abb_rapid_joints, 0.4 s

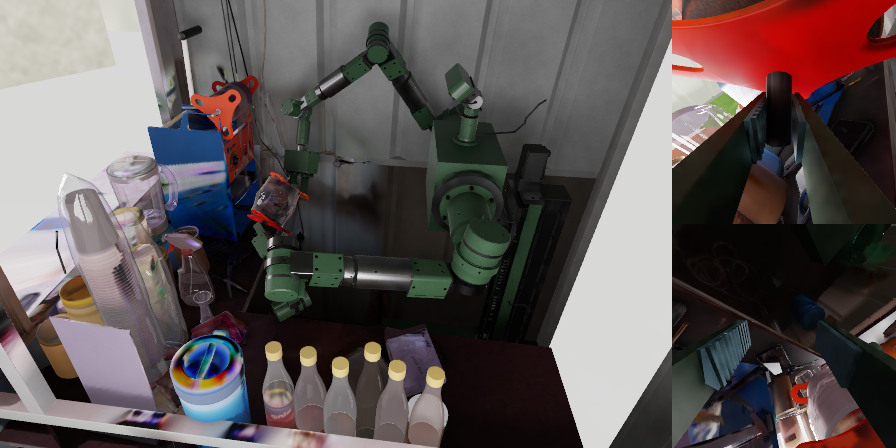R joints -124 -109 -99 98 -122 -61 -74, 496 -164 120, 3 46 -89, -68 66 32, 60. L joints -11 75 66 -101 61 78 -115, 564 54 128, 62 -76 20, -36 -50 -79, 17. Camera 185 1125 905, 11 -82 -56, -99 -14 0
T_ROB_R: MoveAbsJ [-124.2,-108.9,-99.5,97.7,-122.0,-61.5,-73.9], vmax, fine, tool0;
T_ROB_R: g_MoveTo 60.4;
T_ROB_L: MoveAbsJ [-10.7,75.4,66.3,-100.8,60.9,78.4,-114.6], vmax, fine, tool0;
T_ROB_L: g_MoveTo 17.5;

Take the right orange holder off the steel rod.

T_ROB_R: MoveAbsJ [-113.3,-105.7,-97.0,115.5,-101.4,-60.9,-78.1], vmax, fine, tool0;
T_ROB_L: g_MoveTo 0.0;
